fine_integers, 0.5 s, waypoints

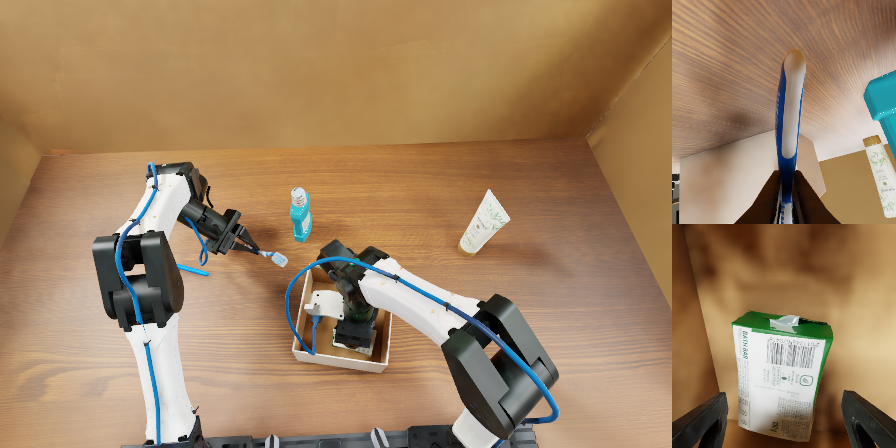R 221 -56 53, -14 5 -99, 97 -20 -15, 65. L 404 158 77, -22 -68 -70, 84 -50 22, 7. Camera 26 -2 854, 49 -3 -87, -5 -100 1
22074,-5640,5338,-23397,-18955,1122,6501,40437,15807,7695,22104,11272,-7408,709

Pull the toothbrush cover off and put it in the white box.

23342,-4541,15978,-23613,-18756,-54,4812,40441,15806,7697,22102,11270,-7405,0
